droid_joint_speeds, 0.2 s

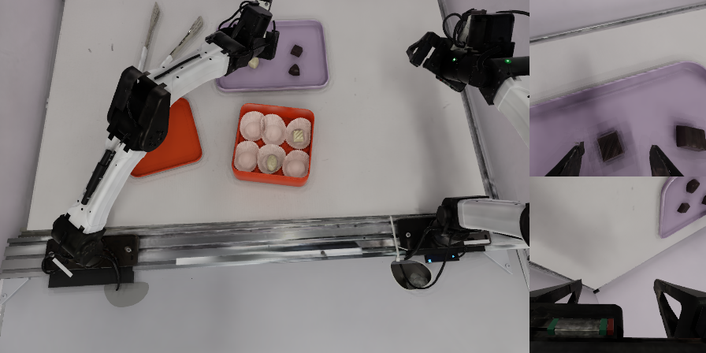R joints 1 71 53 -29 -7 32, 351 -371 184, 67 13 -73, 29 86 42, 90. L joints -41 151 128 -18 -15 -14, 540 -20 59, 72 -29 -63, -36 -93 2, 51. Camera -151 18 890, 34 -2 -94, -6 -100 0

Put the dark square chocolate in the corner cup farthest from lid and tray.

[0.00, 0.00, 0.00, 0.00, 0.00, 0.00, 0.00, 0.05, 0.34, 0.51, -0.29, 0.23, 0.12, 0.43]
